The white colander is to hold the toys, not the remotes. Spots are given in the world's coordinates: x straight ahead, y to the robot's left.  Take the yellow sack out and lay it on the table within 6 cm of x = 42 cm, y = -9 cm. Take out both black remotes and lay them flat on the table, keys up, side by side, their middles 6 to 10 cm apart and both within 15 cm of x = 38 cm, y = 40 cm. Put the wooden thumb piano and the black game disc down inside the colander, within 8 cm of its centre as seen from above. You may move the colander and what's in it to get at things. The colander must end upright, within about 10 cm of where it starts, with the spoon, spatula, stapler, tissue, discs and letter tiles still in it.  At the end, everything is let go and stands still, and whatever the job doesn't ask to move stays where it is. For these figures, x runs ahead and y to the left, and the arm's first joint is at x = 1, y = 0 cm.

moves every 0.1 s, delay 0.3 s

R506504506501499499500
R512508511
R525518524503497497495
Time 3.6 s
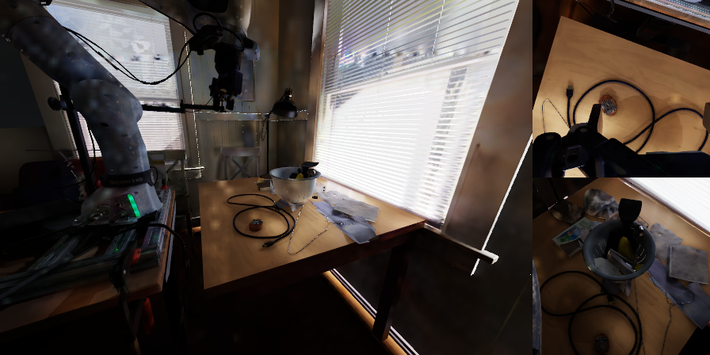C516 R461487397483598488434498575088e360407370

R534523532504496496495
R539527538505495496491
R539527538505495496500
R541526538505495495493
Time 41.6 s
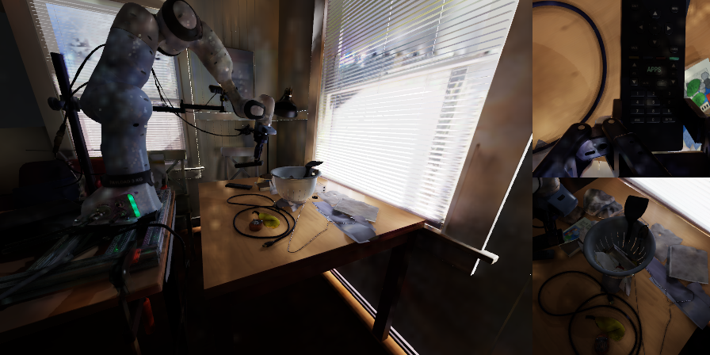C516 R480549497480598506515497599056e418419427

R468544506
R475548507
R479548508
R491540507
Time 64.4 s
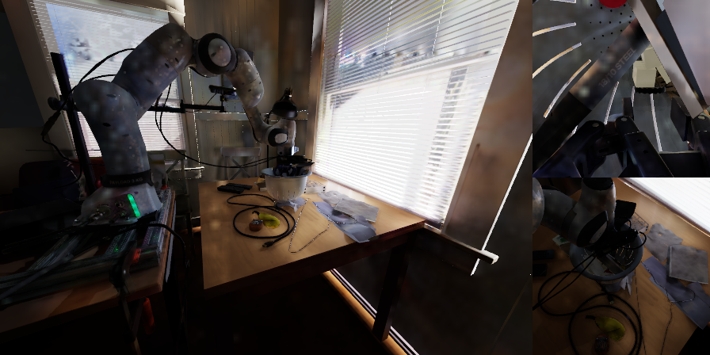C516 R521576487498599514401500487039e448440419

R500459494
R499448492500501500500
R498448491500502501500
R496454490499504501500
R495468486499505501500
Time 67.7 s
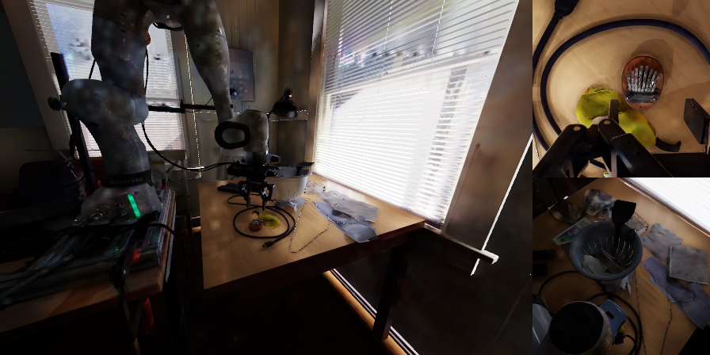C516 R487573403500600499406500534061e429413394

hold
R498511498
R498523496
R498534496
R501536498
R502528500
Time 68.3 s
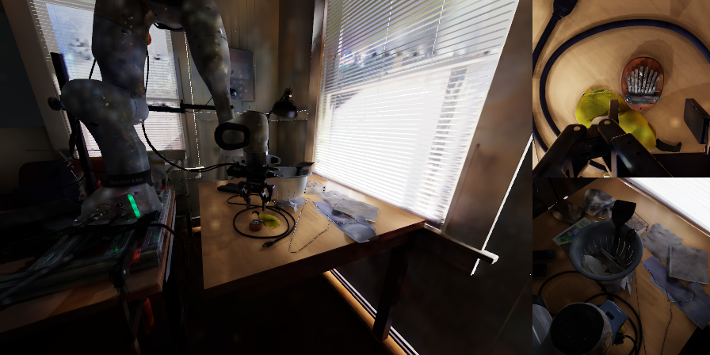C516 R486576403500600500406500534061e431414394

R502521500
R501512500
R501508501
R501504501500499499460
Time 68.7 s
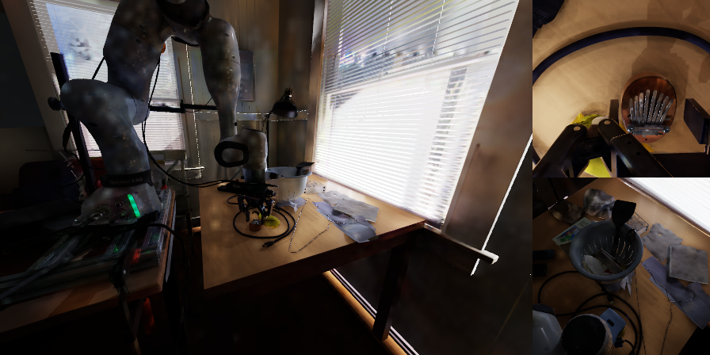C516 R486590402500600500406500534061e443424395

R501501500500499499460
R500500500500500500460
R499500500500500500460
R499500500500500500460
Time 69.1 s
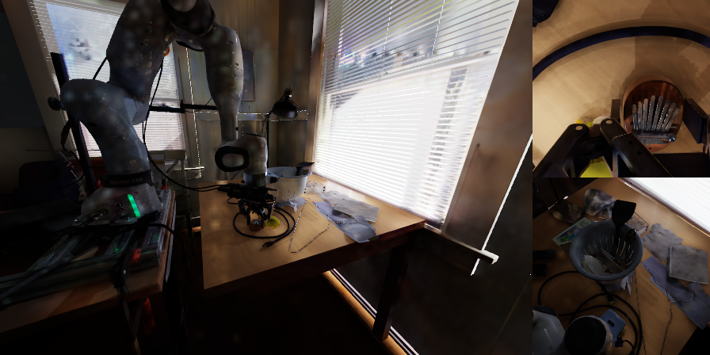C516 R486592402500600500406500534055e445426396

R499500500500500500460
R499489500
R499478500
R500459501
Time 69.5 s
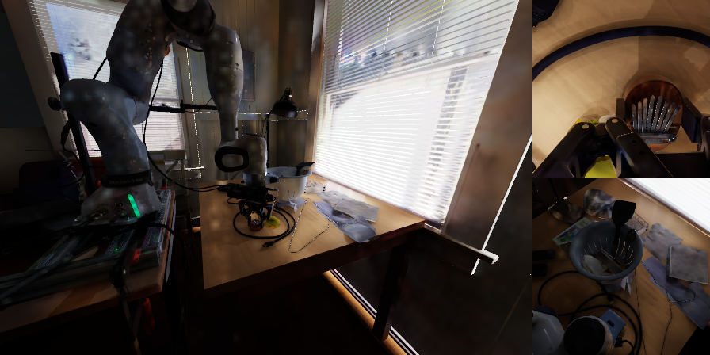C516 R486592402501600500406501533051e444425395

R501449502
R505449512500498501490
R509455521500497501490
R515462533500495501490
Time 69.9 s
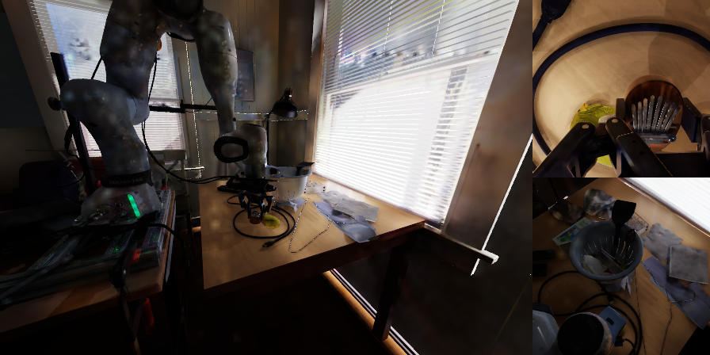C516 R487581402501600500406501533051e437419394

R519463538500494500490
R521462542500493500490
R521462542499493501490
R521464541499494501490
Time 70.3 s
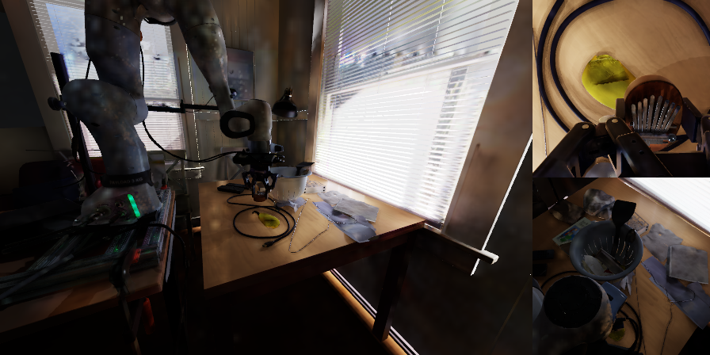C516 R492563412501600501404501527051e422409394

R522464542499494501490
R522472546500493500490
R522478550500493500490
R522492554500494501490
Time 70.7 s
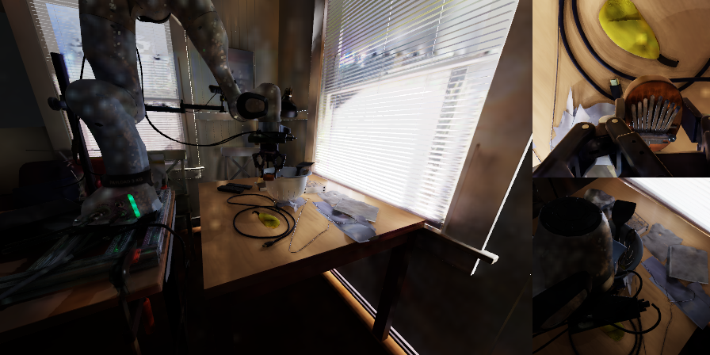C516 R501547430501600500402501517051e418408396

R522498555499494501490
R522502556499494500490
R521503556499495500490
R519505553500495500490
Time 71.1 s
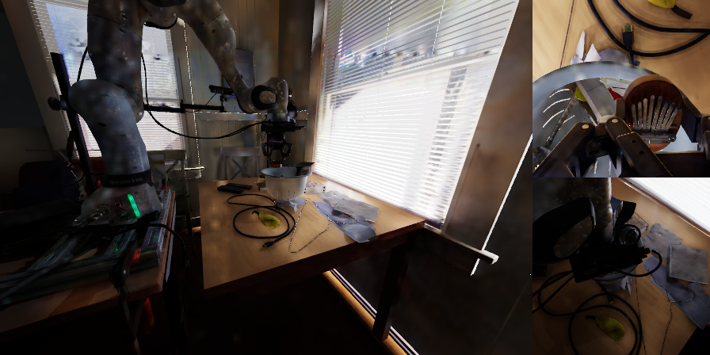C516 R510540451500600501400500507051e422411402

R520506551500494501490
R516514540500495500490
R513520531499496500490
R507529518
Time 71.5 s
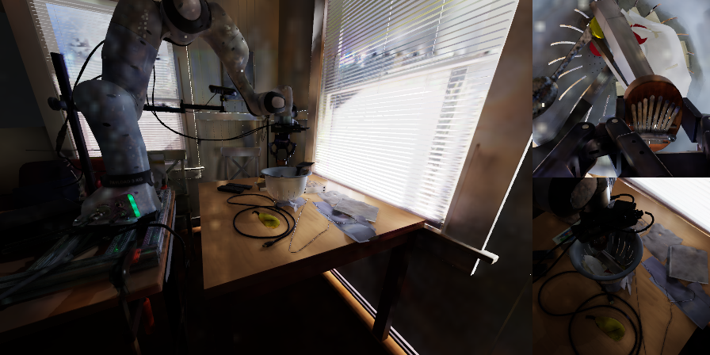C516 R519543477500600501400501497051e434422412

R506532512
R504535505
R503535502
R501533501
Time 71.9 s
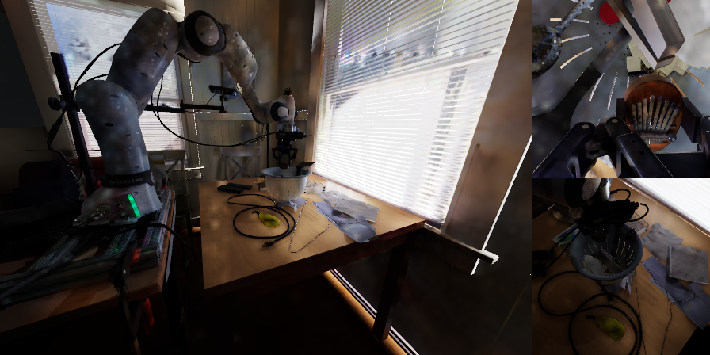C516 R522552485500600500400500494051e441430418

R502532501
R502525501
R502519502
R502510502
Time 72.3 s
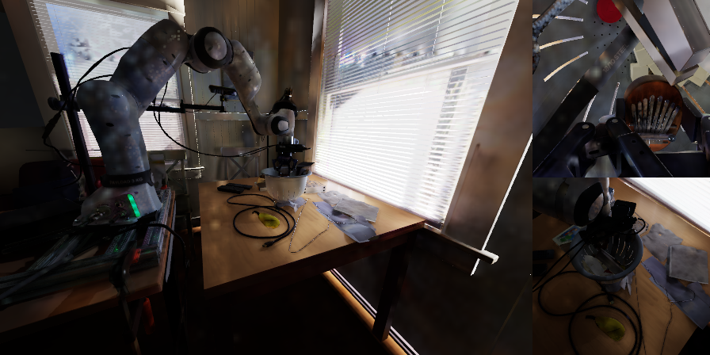C516 R522567486500600500400500494051e445438421

R502507501
R502504501500500500514
R501501501500500500509
R501499501500500500509
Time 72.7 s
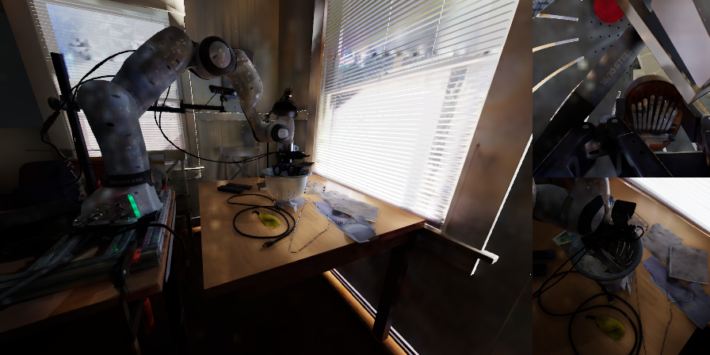C516 R522574486500600500400500494051e447442423

hold
hold
hold
R500490501
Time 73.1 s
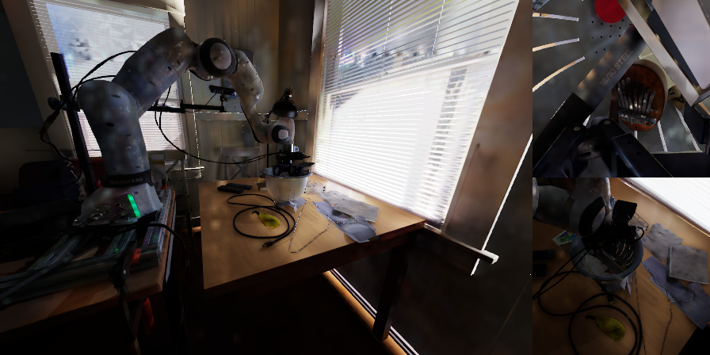C516 R522575486500600500400500494060e448443423

R500480501
R499462500
R498452498
R498447491501500500506
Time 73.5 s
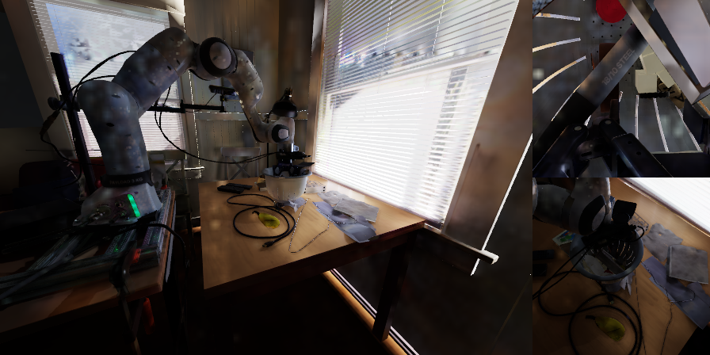C516 R523572486500600500400500494060e446440422

R499448485502500500506
R499456477502500500516
R499461475502500501511
R499470478503500501520
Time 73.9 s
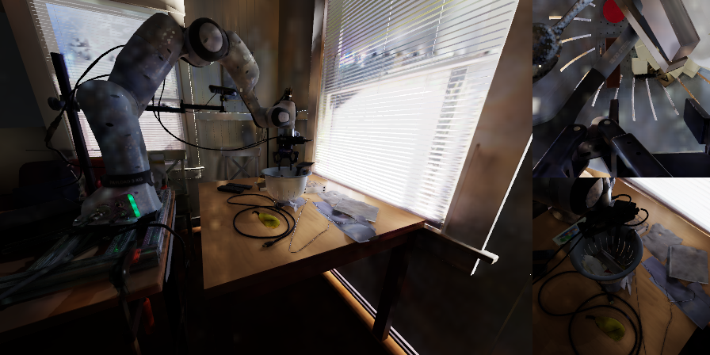C516 R523553485501600501400501494063e441431418

R499475482503500501511
R499483487501500500510
R498487491
R499492495501499500500
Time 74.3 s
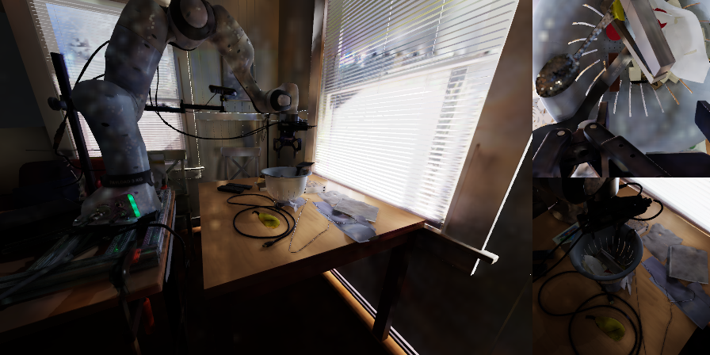C516 R524538475500600504400500494082e435422411

R500494494
R500497497
R498499499
R498500501
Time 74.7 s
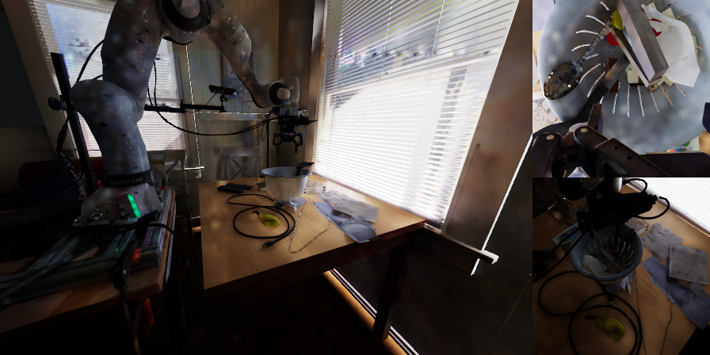C516 R523533472500600505400500494088e433419408

hold
hold
hold
hold
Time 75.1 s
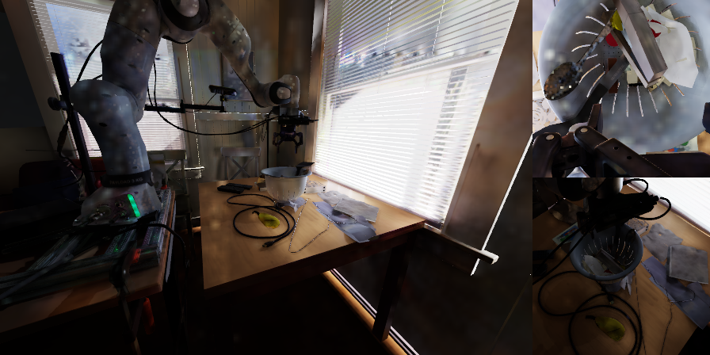C516 R523532471500600505400500494088e432418408

hold
hold
hold
hold
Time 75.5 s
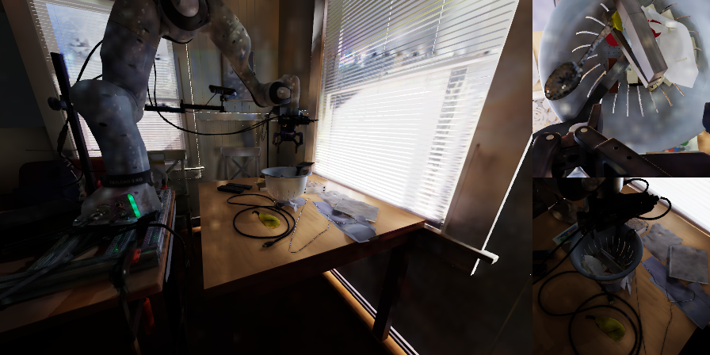C516 R523532471500600505400500494088e432418407

hold
hold
hold
hold
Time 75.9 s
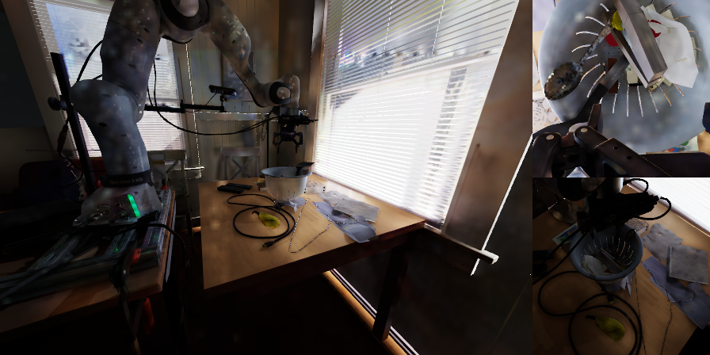C516 R523532471500600505400500494088e432418407

hold
hold
hold
hold
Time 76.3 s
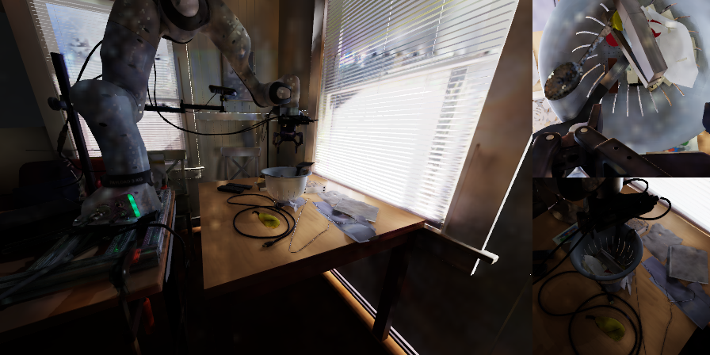C516 R523532471500600505400500494088e432418407

done
